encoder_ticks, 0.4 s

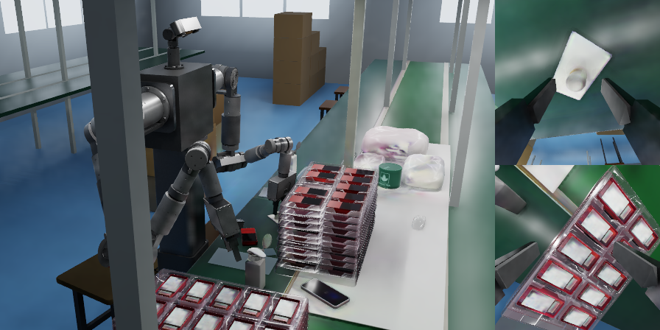R joints 128 -59 -89 -119 42 134 -21, 381 -421 250, 30 0 -95, 61 -77 19, 80. L joints -88 -90 128 -119 -2 123 -23, 299 310 46, -11 3 -99, -26 -97 0, 50. Camera 857 -1616 978, -32 88 -34, 94 34 0
3503,1377,1040,698,2525,3578,1813,80,1047,1024,3499,694,2031,3451,1783,50

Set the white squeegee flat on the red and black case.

3507,1378,1041,700,2526,3581,1812,80,1062,1031,3499,720,2033,3409,1785,36
